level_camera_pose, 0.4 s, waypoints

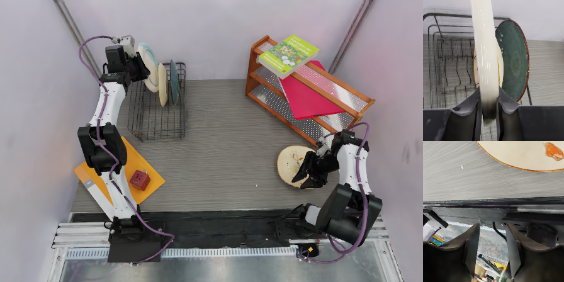R 302 854 342, -42 90 11, 80 42 -42, 36. L -281 718 772, 21 44 87, 96 -28 -8, 12. Camera 980, -2 85 52, 100 2 0
R575714336458590511580542458036 L430679443521544587596472492012

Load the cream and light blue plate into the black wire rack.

R575714336458590511580542458037 L430686444521547586595471492000
